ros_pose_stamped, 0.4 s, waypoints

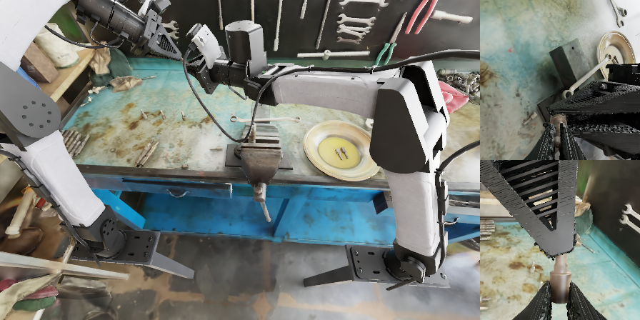R 401 178 269, 43 89 -16, 90 -40 19, 13. L 403 204 301, 25 -67 -70, -43 -72 54, 6. Camera -87 2 563, 56 6 -83, 7 -100 -3
right_pose: {position: {x: 0.4013, y: 0.1777, z: 0.2693}, orientation: {x: -0.601, y: -0.465, z: -0.580, w: 0.292}}
right_gripper: {position: 0.0131}
left_pose: {position: {x: 0.4025, y: 0.2044, z: 0.3008}, orientation: {x: 0.907, y: -0.164, z: 0.196, w: 0.335}}
left_gripper: {position: 0.0060}

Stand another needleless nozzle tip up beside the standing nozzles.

right_pose: {position: {x: 0.4014, y: 0.1776, z: 0.2693}, orientation: {x: -0.602, y: -0.464, z: -0.580, w: 0.293}}
right_gripper: {position: 0.0362}
left_pose: {position: {x: 0.4032, y: 0.2059, z: 0.3009}, orientation: {x: 0.908, y: -0.166, z: 0.199, w: 0.329}}
left_gripper: {position: 0.0000}
